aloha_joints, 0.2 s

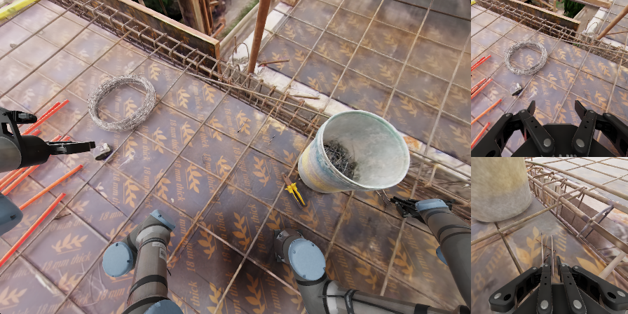R joints -163 -122 -105 -47 128 -97, 205 -885 37, 58 24 -78, 38 -92 0, 16. L joints -46 -53 -111 -85 70 42, 376 397 426, 48 -1 -88, -3 -100 0, 87. Camera 178 -109 886, 30 2 -95, -1 -100 -3
[-0.795, -0.928, -1.937, -1.488, 1.219, 0.741, 0.99, -2.838, -2.125, -1.831, -0.828, 2.242, -1.690, 0.18]

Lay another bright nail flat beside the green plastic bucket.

[-0.795, -0.928, -1.937, -1.488, 1.219, 0.741, 1.00, -2.829, -2.138, -1.835, -0.805, 2.245, -1.678, 0.17]
